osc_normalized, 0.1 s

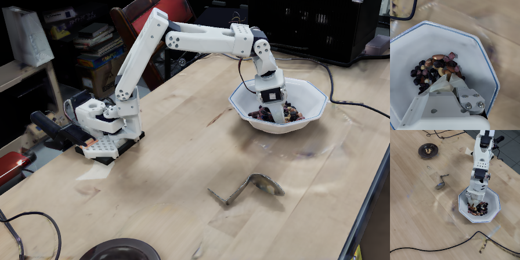R 229 179 25, 20 17 -96, 43 -90 -7, 8. Camera 464 -387 430, -49 66 -57, 83 56 -7

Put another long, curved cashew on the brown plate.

[0.000, -0.002, 0.001, 0.000, 0.000, 0.000, 0.94]
